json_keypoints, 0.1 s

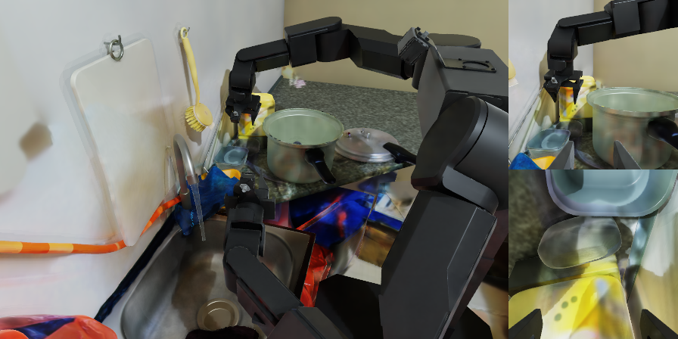R 530 -331 132, 7 -24 -97, 100 7 6, 62. L 359 81 219, 19 -95 25, -98 -19 1, 24. Camera 173 662 656, 25 -78 -57, -95 -31 0
{"right": {"points": [521.4, -301.9, 248.3, 489.2, -334.0, 129.9, 570.9, -328.2, 134.5]}, "left": {"points": [336.9, 194.9, 188.5, 337.3, 76.7, 219.1, 381.0, 85.2, 218.9]}}

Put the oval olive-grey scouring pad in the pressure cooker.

{"right": {"points": [522.3, -302.9, 219.1, 486.6, -338.6, 102.7, 568.7, -331.3, 104.5]}, "left": {"points": [337.0, 194.9, 188.5, 337.4, 76.7, 219.1, 381.2, 85.2, 218.9]}}
